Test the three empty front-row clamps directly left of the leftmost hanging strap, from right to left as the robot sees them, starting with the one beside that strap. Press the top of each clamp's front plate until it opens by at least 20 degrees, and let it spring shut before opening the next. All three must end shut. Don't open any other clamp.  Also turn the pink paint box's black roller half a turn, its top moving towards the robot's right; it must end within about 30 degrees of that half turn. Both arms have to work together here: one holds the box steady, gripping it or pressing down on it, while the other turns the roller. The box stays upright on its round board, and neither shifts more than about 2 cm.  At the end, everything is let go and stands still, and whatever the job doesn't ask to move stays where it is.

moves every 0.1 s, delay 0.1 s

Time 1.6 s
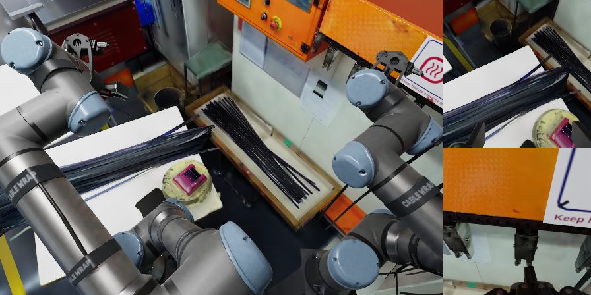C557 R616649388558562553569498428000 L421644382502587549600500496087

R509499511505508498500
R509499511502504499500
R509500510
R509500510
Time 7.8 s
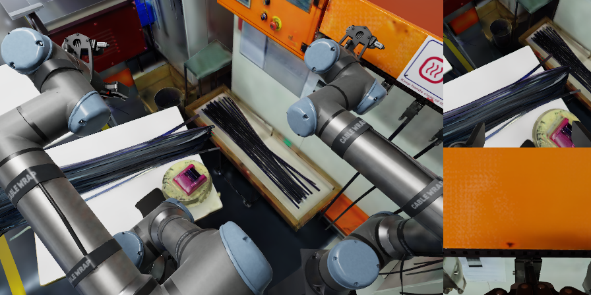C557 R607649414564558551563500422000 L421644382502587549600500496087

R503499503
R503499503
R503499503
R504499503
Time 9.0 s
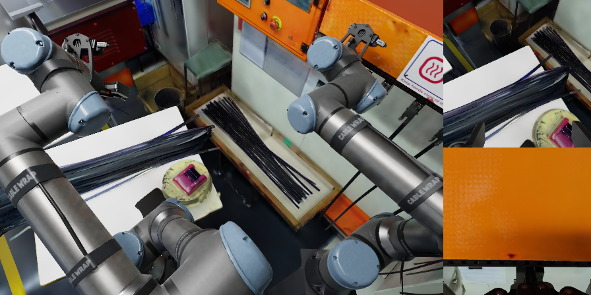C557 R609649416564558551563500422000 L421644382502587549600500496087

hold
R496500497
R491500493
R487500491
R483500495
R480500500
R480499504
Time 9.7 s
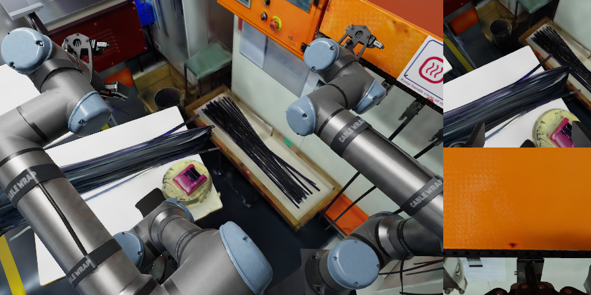C557 R607649415564558551563500422000 L421644382502587549600500496087

R481498509
R482499513
R483499516
R483499518
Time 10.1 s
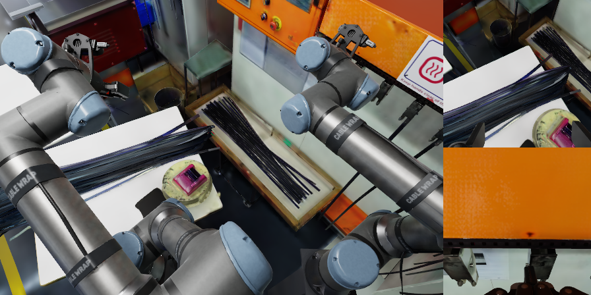C557 R602649416564558551563500422000 L421644382502587549600500496087

R483498519
R484498519
R484498519
R484499519
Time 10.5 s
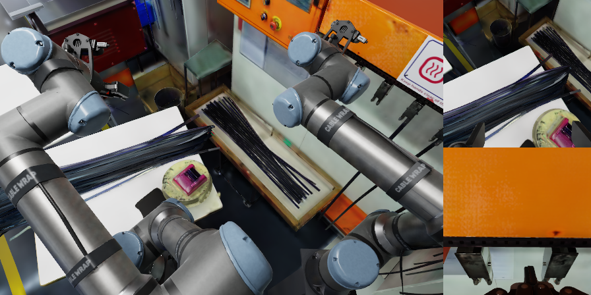C557 R598649420564558551563500422000 L421644382502587549600500496087

R484499519
R485499519
R485499518
R487499517
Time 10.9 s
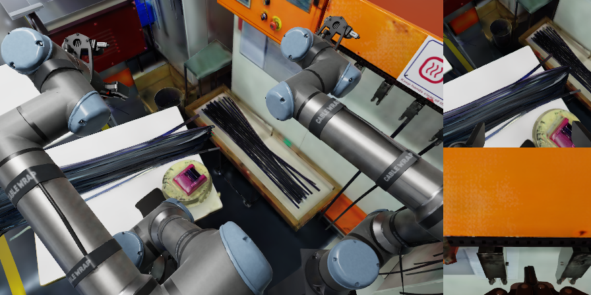C557 R594648425564558551563500422000 L421644382502587549600500496087

R488499515
R490499511
R492499511
R494499511
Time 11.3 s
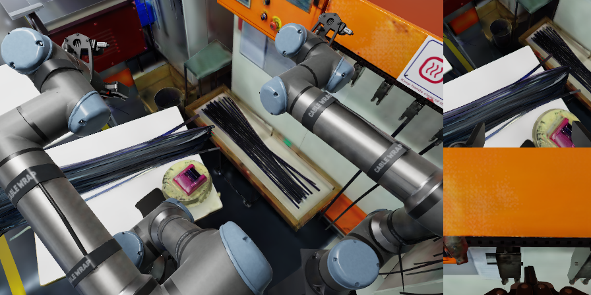C557 R591648428564558551563500422000 L421644382502587549600500496087

R495499511
R496499511
R497499511
R498499510
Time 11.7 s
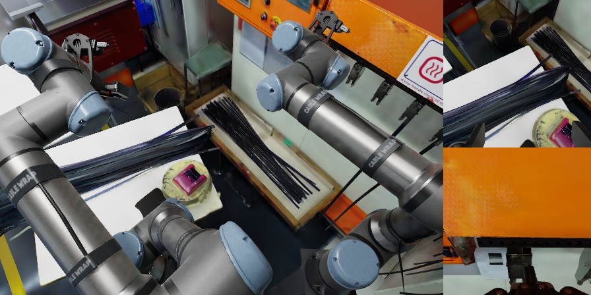C557 R590648431564558551563500422000 L421644382502587549600500496087

R500499508
R502499507
R503500506
R504500505
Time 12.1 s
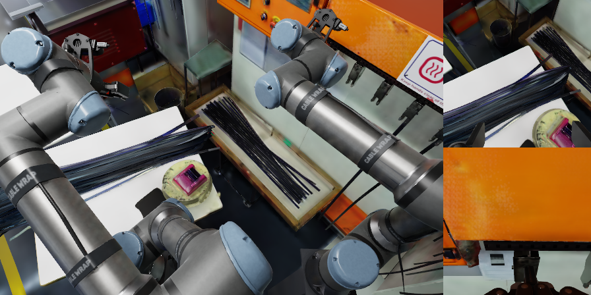C557 R590648433564558551563500422000 L421644382502587549600500496087

R504500505
R504500504
R504499504
R504499504
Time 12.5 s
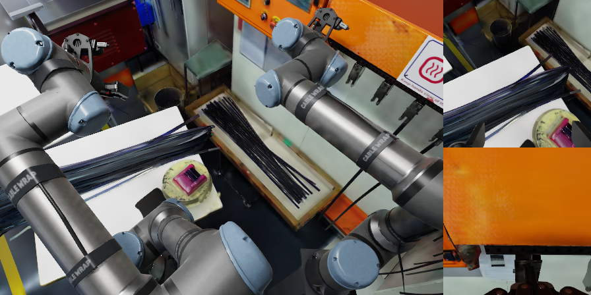C557 R590648434564558551563500422000 L421644382502587549600500496087

R504499504
R504500504
R504500504
R504500503
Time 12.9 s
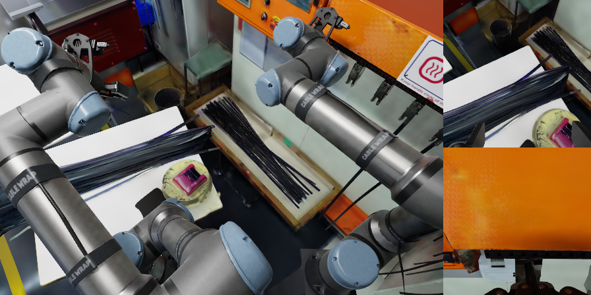C557 R591648435564558551563500422000 L421644382502587549600500496087

R503500503
R503500503
R503500503
R503499503
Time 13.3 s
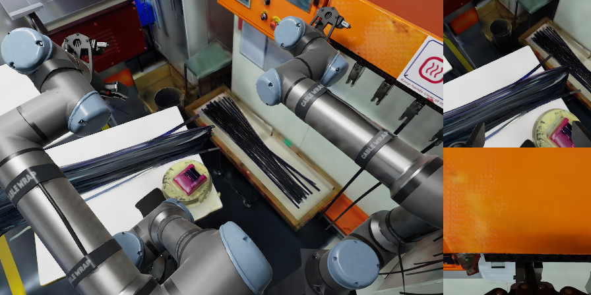C557 R592648435564558551563500422000 L421644382502587549600500496087

R503499503
R502499502
R502499502
hold
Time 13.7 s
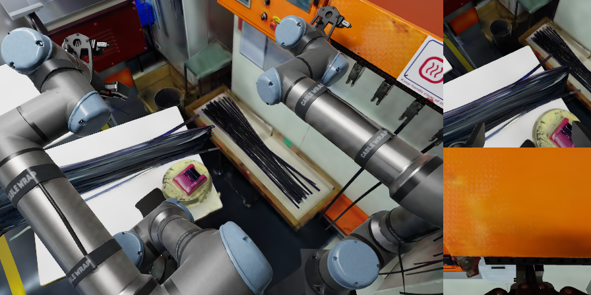C557 R592648436564558551563500422000 L421644382502587549600500496087

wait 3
R487489490
R473478479
R474478479
R479481483
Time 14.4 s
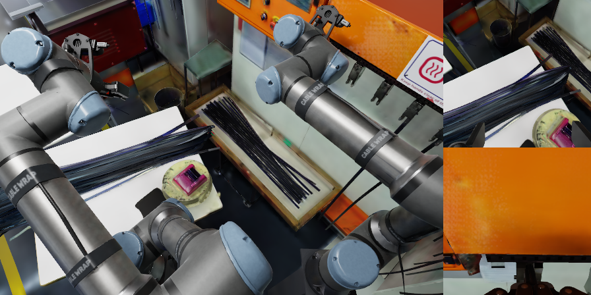C557 R590646434564558551563499422000 L421644382502587549600500496087

R487488489
R493493494
R496496497
R498498499
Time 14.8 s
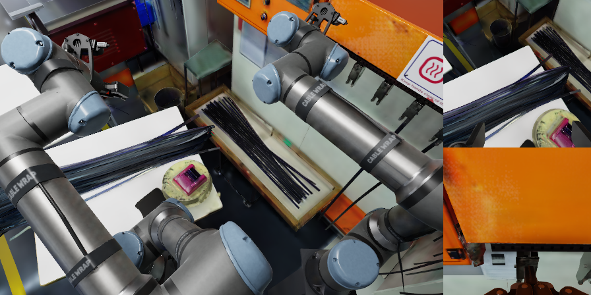C557 R586643431564558551563499422000 L421644382502587549600500496087

hold
hold
hold
hold
hold
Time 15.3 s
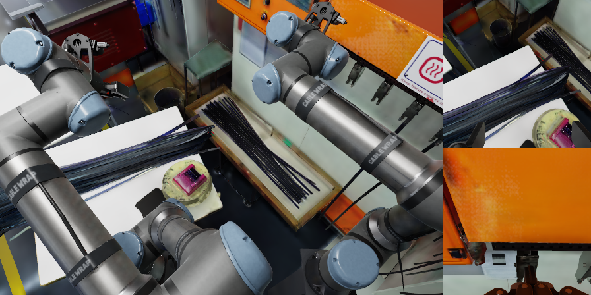C557 R586642431564558551563500422000 L421644382502587549600500496087

hold
R502501500
hold
hold
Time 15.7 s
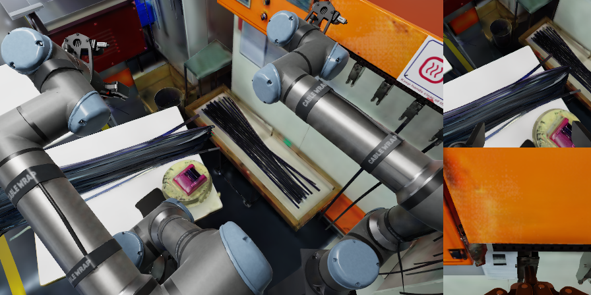C557 R586642431564558551563500422000 L421644382502587549600500496087

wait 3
L500502501
L499507502499503500500
L498515505498506500500
L497525508496511500500
L496536511495515500500
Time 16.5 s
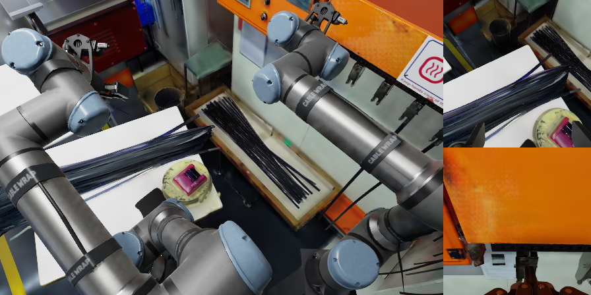C557 R586643431564558551563499422000 L421645382503587549600500495087

L496546514494520500500
L497557515494524500500
L499566515493528499500
L501574514493532498500
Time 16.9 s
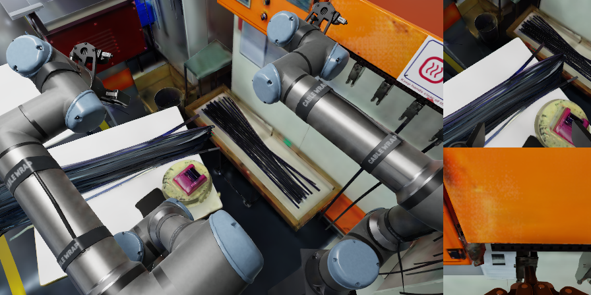C557 R586643431564558551563500422000 L420656386510590543598499479087

L504581512494535497500
L507587510495538496500
L511591506496540494500
L516594502497541493500
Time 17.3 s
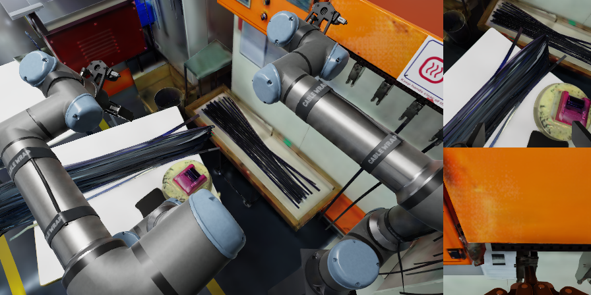C557 R586643431564558551563500422000 L420675389523591533588495452087

L520595497499542491500
L525595492501542490500
L529593487503542488500
L533589482504541487500
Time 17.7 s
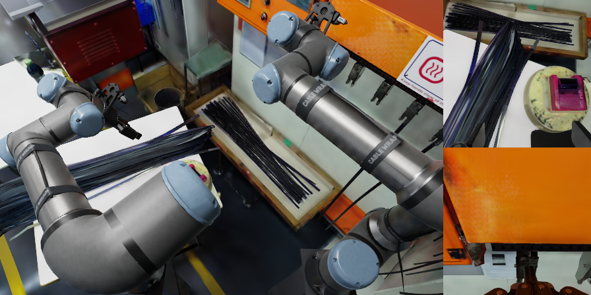C557 R586643431564558551563500422000 L424697389539590521566489425087

L536585478505539485500
L538579474507537485500
L540573472508535484500
L541566470509533484500
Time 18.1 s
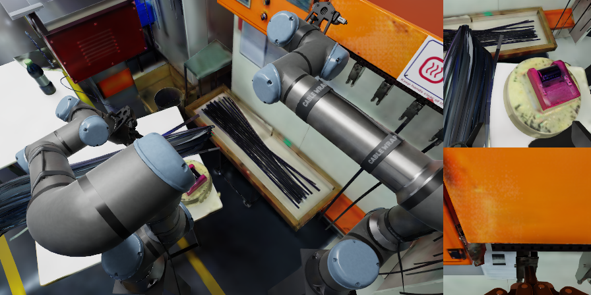C557 R586642431564558551563500422000 L432718384554584509536487408087

L540559469509530484500
L539552469509527484500
L536544470509523485500
L533537473508520487500
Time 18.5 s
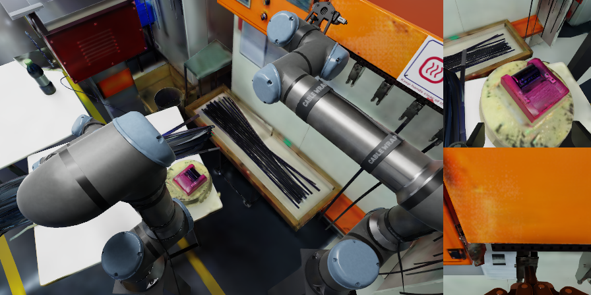C557 R586642431564558551563500422000 L442733377565576499509491401087

L528530476508516489500
L523523481506513491500
L517516486505509493500
L511510491503506495500
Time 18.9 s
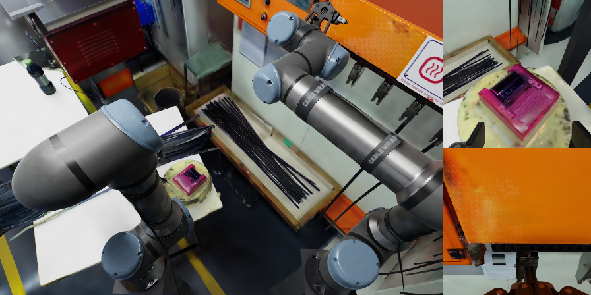C557 R586642431564558551563500422000 L449741372572569494494498400087

L507506494502503497500
L504503497
L502501498
hold
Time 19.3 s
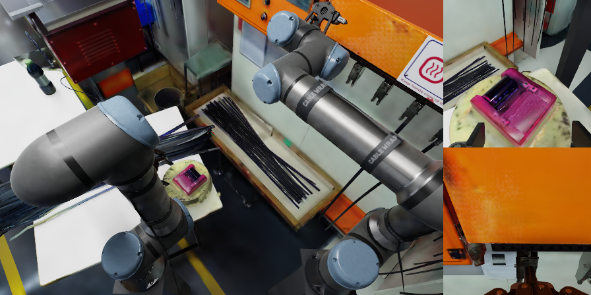C557 R586642431564558551563500422000 L451743370574567493491500400087

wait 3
R497503501
R488511503499497500500
R475523505496494501500
R458539507494489502500
R440555508490484503500
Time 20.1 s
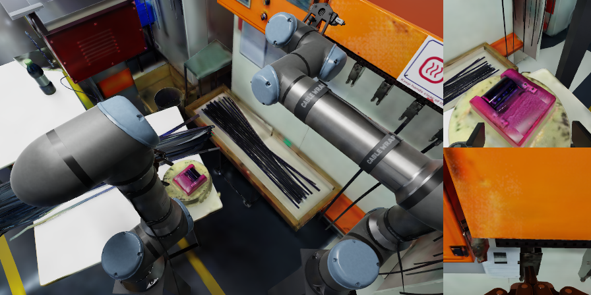C557 R584644431562559552564499423000 L451743370574567493491500400087

R423569507488479504500
R408582504486474504500
R395593498484469505500
R416575496488475504500
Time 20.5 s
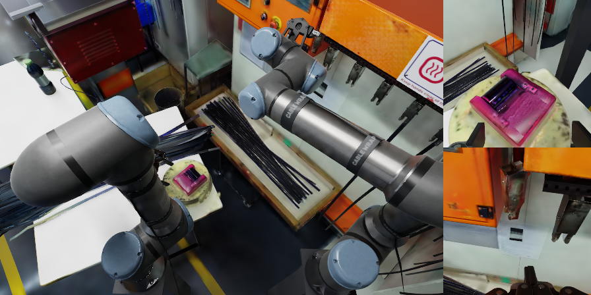C557 R567659433552565555576495435000 L451743370574567493491500400087

R409580490487472504500
R401586482487468503500
R421569484490474502500
R410577476489469503500
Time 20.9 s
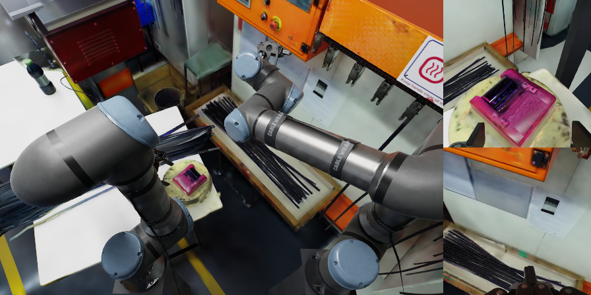C557 R544679431536573558589491455000 L451743370574567493491500400087

R403583466488465503500
R422567470490471502500
R414574460490466503500
R410577450490462503500
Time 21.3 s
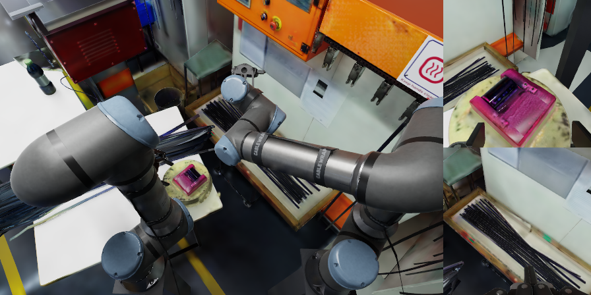C557 R523697424519579558598490481000 L451743370574567493491500400087

R428561457493469502500
R424564447493465502500
R423565438493462503500
R421567428494458503500
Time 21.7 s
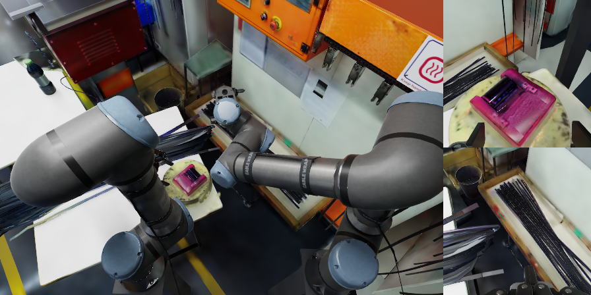C557 R504713413501583556599492510000 L451743370574567493491500400087

R423566420494455504500
R430560417496456504500
R439552418497458504500
R450544423498462503500
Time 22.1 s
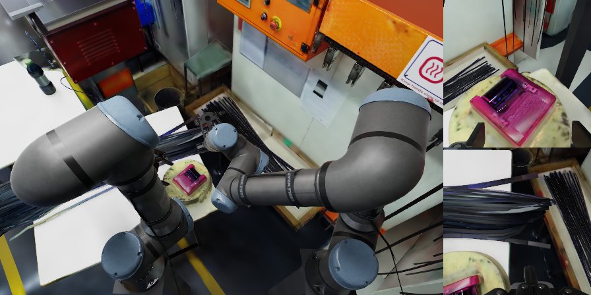C557 R485728395480585548590496544000 L451743370574567493491500400087

R461535432499467503500
R471527444499474503500
R480519459500481502500
R488512473500488501500
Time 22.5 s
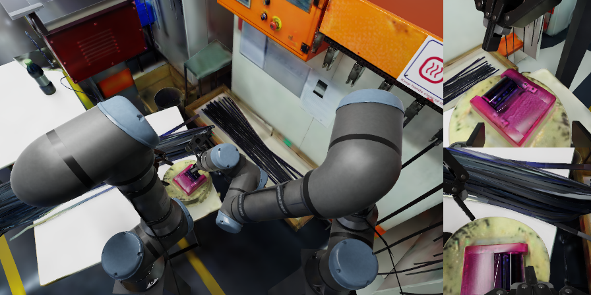C557 R476737380466585540575499566000 L451743370574567493491500400087

R494507484500493501500
R497504491500496500500
R499503495
R500502497
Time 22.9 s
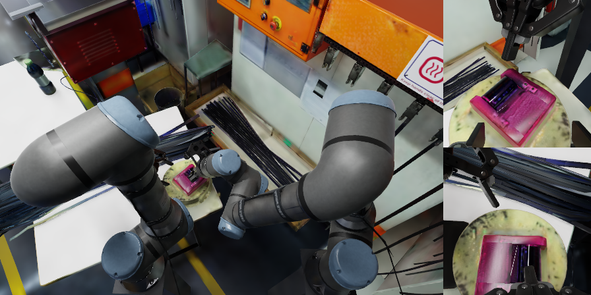C557 R473739374461585536568500573000 L451743370574567493491500400087

R500502498
hold
hold
hold
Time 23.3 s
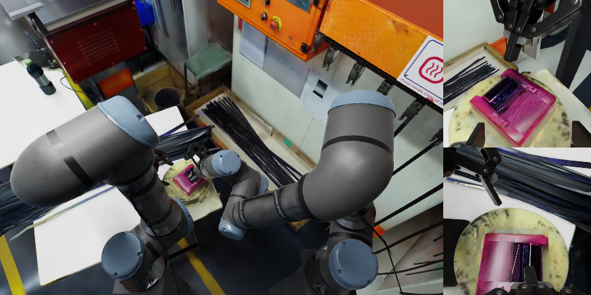C557 R473739373461585536568500574000 L451743370574567493491500400087

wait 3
R498504503505500505500 L505504499499503497460
R496508504509500510500 L509507498498506495460
R496508504509500510500 L509507498499506495460
R495510505511500512500 L511509498498507493490
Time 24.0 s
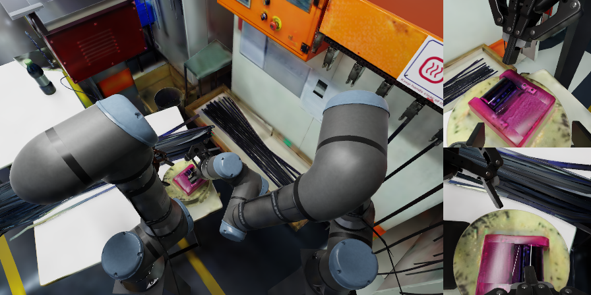C557 R472741373458582538567500574000 L452744370575565491489500401084

R495510505512500513500 L511509498499507493460
R495510505512500512500 L511509498498507493460
R495510505512500513500 L511509497498507492460
R496510504512500512500 L511509497498507493460
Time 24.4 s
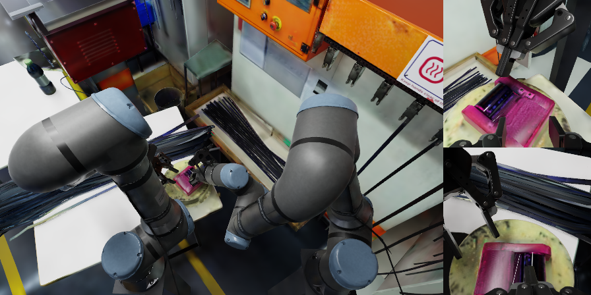C557 R471743375450574546567500574000 L455746369578561486483499402046

R496509504511500512500 L511508497499507493460
R497508504510500510500 L510507498499506494467
R497508503509500510500 L509507498499506494482
R497507503508500509500 L508506498499505495492
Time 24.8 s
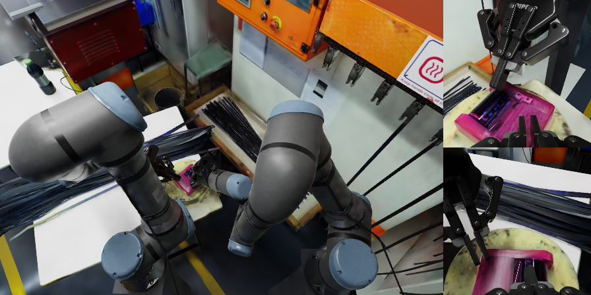C557 R470745376444565551567500574000 L457748368580557481478499403009

R497507503508500508500 L507506499499505495495
R497506503507500507500 L507505499499505496500
R497505503507501507500 L506505499499504496500
R497504503506501506500 L505504499499504496500
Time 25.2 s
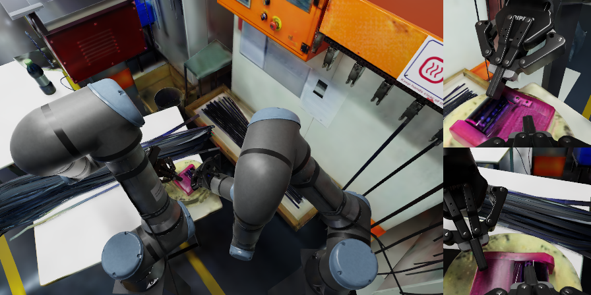C557 R469747376439556556567500574000 L459749368582553477473499404000

R498503502505500505500 L504504499500503497500
R498503502503500504500 L503503499500502498500
R498504501502500503500 L503503499
R498504501 L502503500
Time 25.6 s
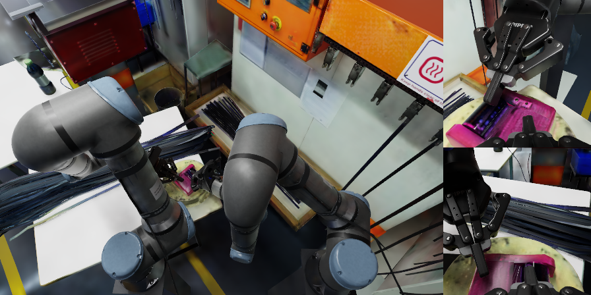C557 R469748377437551558568500574000 L460750368582551474470500405001

R499504501 L502503500
R499504501 L502503500
R499503501 L501503500
R499503501 L501503499
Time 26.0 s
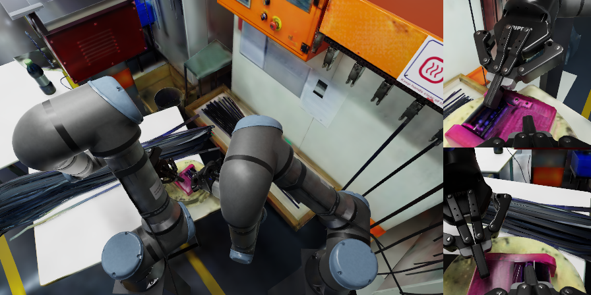C557 R468749377436550558568500574000 L460751368582550474470500405001

R499503501 L502503499
R499503501 L502502499
R499504502 L502502499
R499504502 L502502499
